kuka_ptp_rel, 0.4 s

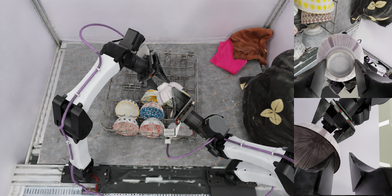R joints 49 64 18 60 -5 -105, 249 -49 301, 57 79 23, -35 -2 94, 28. L joints -29 108 109 -61 40 -48, 305 -8 269, 2 -75 -67, 12 -66 74, 52. Camera -143 26 978, 48 2 -88, 2 -100 -2

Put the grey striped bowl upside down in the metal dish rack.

R: PTP_REL {A1 5.92, A2 -8.36, A3 -0.94, A4 -12.08, A5 11.66, A6 3.66}
R: GRIP(27.6)
L: PTP_REL {A1 3.34, A2 6.08, A3 11.55, A4 -8.89, A5 -4.74, A6 9.07}
L: GRIP(11.8)
